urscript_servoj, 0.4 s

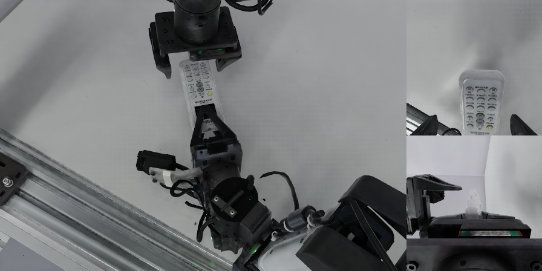R joints 77 133 55 77 37 -91, 213 84 95, 76 64 -2, 0 -3 -100, 22. L joints -46 114 102 -79 -2 -87, 262 134 135, -1 6 -100, 63 -77 -5, 71. Camera -101 -81 703, 42 23 -88, 49 -87 1
servoj([1.3494, 2.3210, 0.9661, 1.3357, 0.6488, -1.5893]) # right
rq_move(197) # right
servoj([-0.8083, 1.9927, 1.7766, -1.3837, -0.0266, -1.5098]) # left
rq_move(64) # left

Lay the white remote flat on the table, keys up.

servoj([1.3494, 2.3210, 0.9661, 1.3329, 0.6488, -1.5881]) # right
rq_move(255) # right
servoj([-0.8083, 1.9906, 1.6969, -1.2811, 0.0115, -1.5185]) # left
rq_move(62) # left
